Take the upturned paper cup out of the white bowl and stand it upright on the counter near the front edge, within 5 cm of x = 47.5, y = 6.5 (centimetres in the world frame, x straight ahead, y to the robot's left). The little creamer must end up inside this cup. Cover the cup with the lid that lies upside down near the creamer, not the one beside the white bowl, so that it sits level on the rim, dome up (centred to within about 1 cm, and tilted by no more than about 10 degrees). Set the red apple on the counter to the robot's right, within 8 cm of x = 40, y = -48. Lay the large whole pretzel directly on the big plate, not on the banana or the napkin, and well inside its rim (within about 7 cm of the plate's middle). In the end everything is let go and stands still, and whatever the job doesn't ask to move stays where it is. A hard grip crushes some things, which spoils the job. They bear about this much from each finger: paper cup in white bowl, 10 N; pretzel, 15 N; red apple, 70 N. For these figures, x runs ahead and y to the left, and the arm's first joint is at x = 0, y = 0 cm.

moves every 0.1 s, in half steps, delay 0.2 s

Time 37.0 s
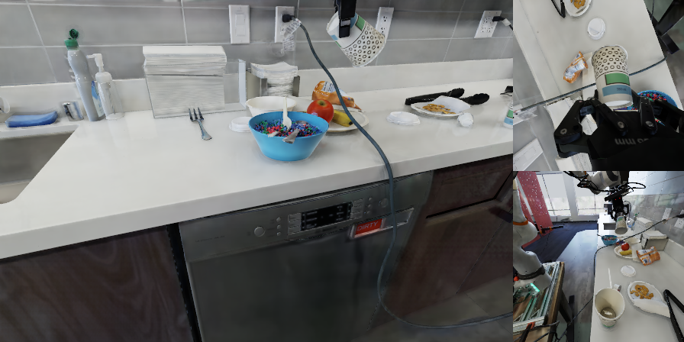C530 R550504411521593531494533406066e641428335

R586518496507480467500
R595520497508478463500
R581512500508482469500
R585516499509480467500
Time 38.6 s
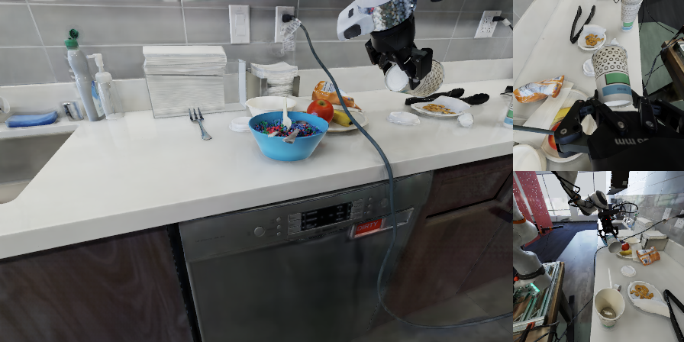C530 R587531400556572540546512412066e644424329

R535554496506482483500
R535560498506480483500
R538566494506480481500
R528552496506484487500
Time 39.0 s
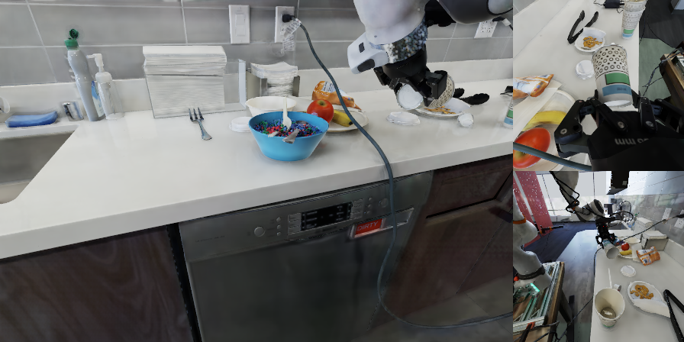C530 R594539397561566544554506416066e643425331

R523548498507488489500
R518542502508490493500
R518540502508490493500
R514532503509492495500
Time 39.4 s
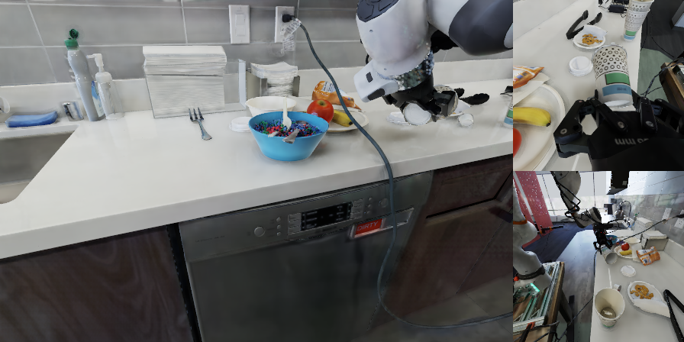C530 R599547395563562546560499420066e642427334

R508530505509494497500
R503526508511496500500
R502524510511496500500
R502518510511496500500
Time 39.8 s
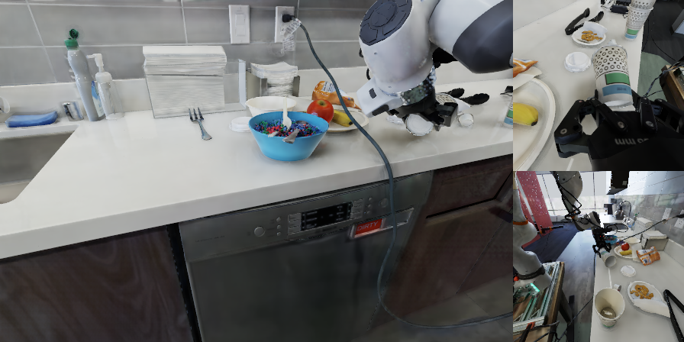C530 R601552394564561547562496422066e641429336

R500518511511498502500
R499518509511498502500
R499518509511498502500
R497516510511498502500
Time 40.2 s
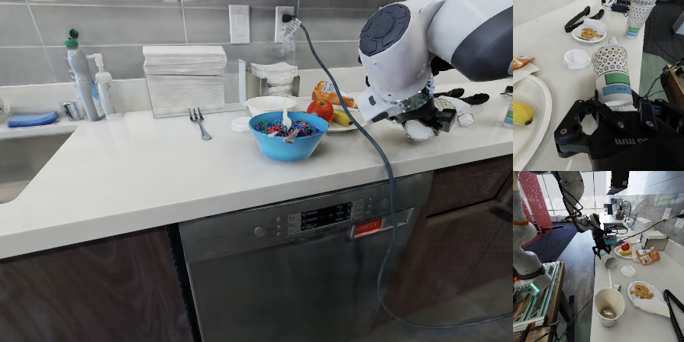C530 R601554394564561548562496422066e640430338

R497514510511498502500
R496510512511498502500
R496506512511498502500
R496502512510498503500
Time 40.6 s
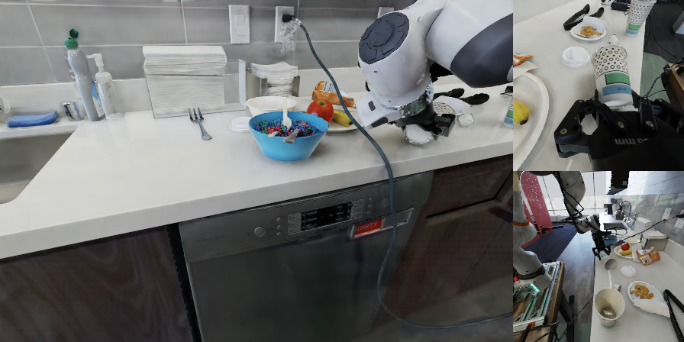C530 R601557394564560548562496422066e639431339

R496500512510498503500
R496500512510498503500
R497500510509498501500
R498502505505498502500
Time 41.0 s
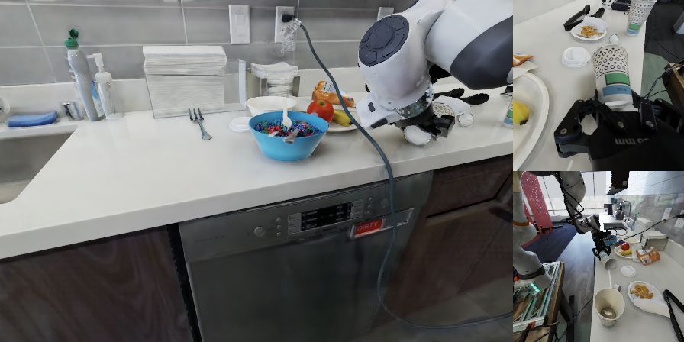C530 R601557394563560549563498422066e639431339

hold
hold
hold
hold
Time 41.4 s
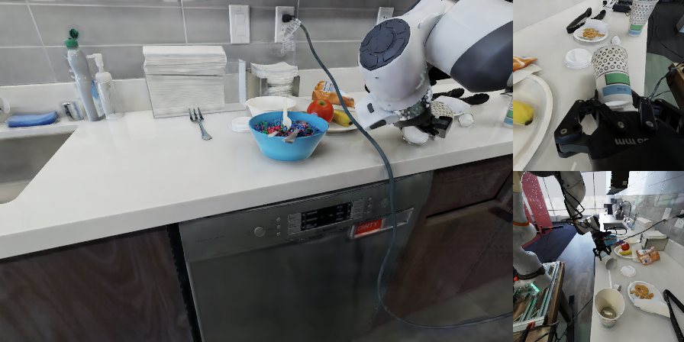C530 R601557395563559551563500422066e638431339

R501502497500500500523
R500500500500500500523
R500500500500500500520
R500500500500500500510
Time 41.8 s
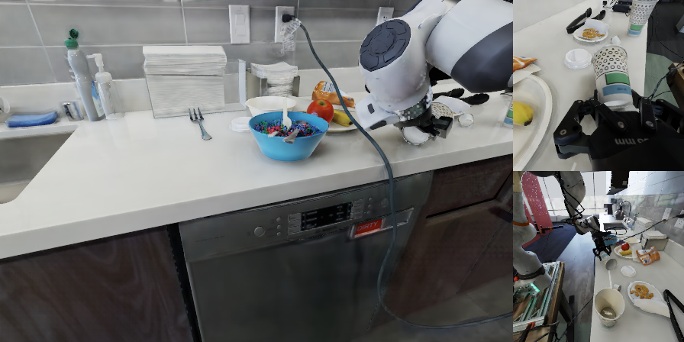C530 R601557395563559551563500422078e638432339

hold
hold
hold
hold
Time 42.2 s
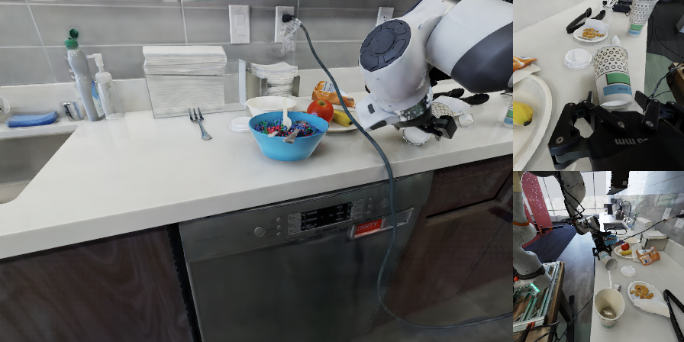C530 R601557395563559551563500422088e638431339

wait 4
R497492497
R493484494
R488466490
R482448485499502503500
R488432485498510507500
R495422487496516512500
R513422500492522520500
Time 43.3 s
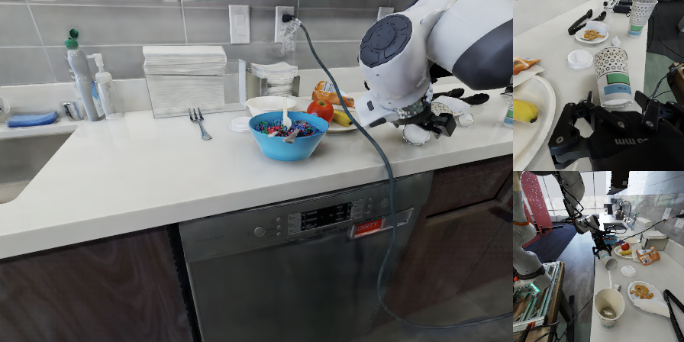C530 R599554394562559552563502422088e639429336

R527426509491528527500
R541432519490532531500
R550438520491534533500
R556448518492536535460
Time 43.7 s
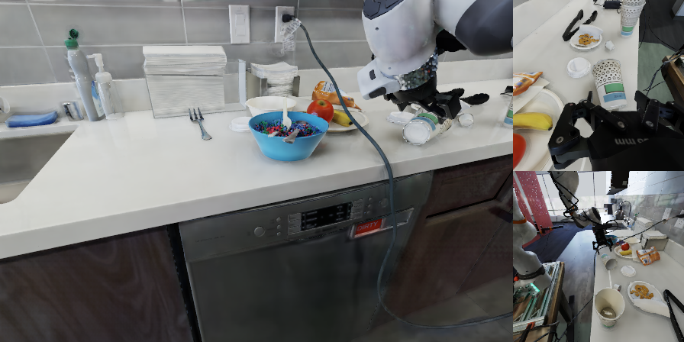C530 R600544396561567542551508414088e644424328

R557458517492536535460
R562470518492534535463
R567482520491534533473
R569492519491534533482
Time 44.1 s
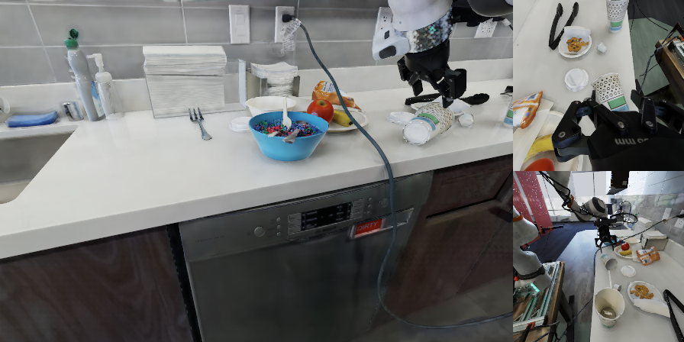C530 R607537400554579529531514406066e649419319

R567498520492534535492
R565500521492534535500
R565500521492534535500
R563500521492534537500
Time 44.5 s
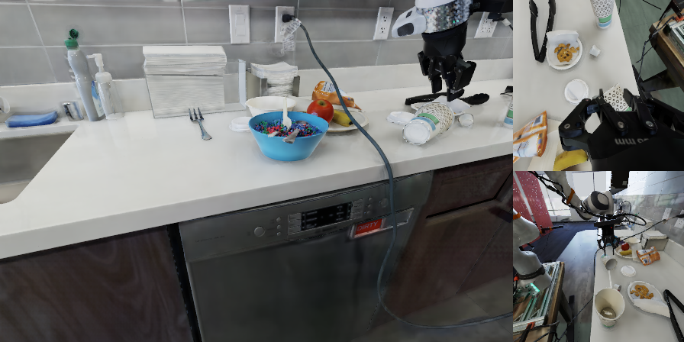C530 R617537405543589518509515402048e653417314

R561502520492534537500
R567504524494532536500
R572508529494532536500
R578514531493528533500
